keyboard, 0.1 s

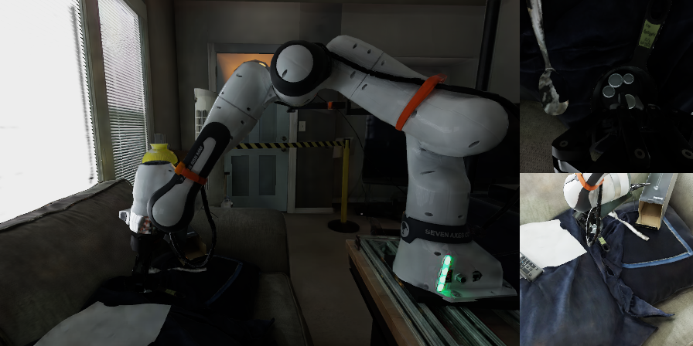R -327 410 629, -19 98 2, 20 6 -98, 17. Camera 535, 0 16 99, 100 0 0

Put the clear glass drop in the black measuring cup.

> f2 x14
